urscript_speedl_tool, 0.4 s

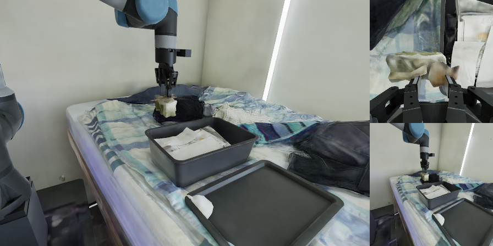R -65 153 670, 1 100 -1, 56 -1 -83, 38. Camera 422, 2 38 93, 100 -6 0

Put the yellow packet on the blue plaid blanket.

speedl(in_tool([-0.093, -0.101, 0.105, 0.01, 0.02, 0.01]), a=5)
rq_move(254)
